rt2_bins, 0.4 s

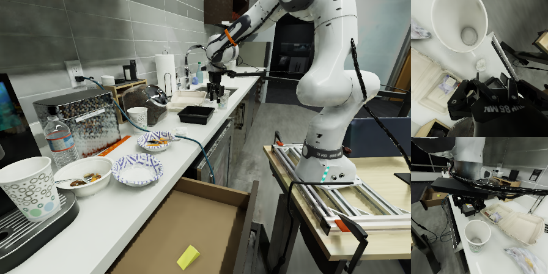R 359 -509 81, -1 1 -100, -54 84 1, 65. Camera 426 613 377, -1 -90 -43, -100 1 0

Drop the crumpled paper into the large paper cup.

0 128 121 127 128 128 128 67
